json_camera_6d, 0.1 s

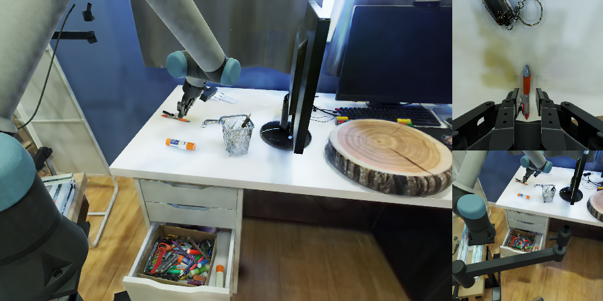R -176 -154 1007, -41 65 64, -38 52 -77, 24. Camera 490, 1 -82 -57
{"arm": {"position": [-0.176, -0.154, 1.007], "rotation": [0.830, 0.557, -0.039, -0.382, 0.517, -0.766], "gripper": 0.024}}

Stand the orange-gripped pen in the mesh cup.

{"arm": {"position": [-0.174, -0.148, 1.011], "rotation": [0.831, 0.555, -0.037, -0.381, 0.518, -0.766], "gripper": 0.024}}
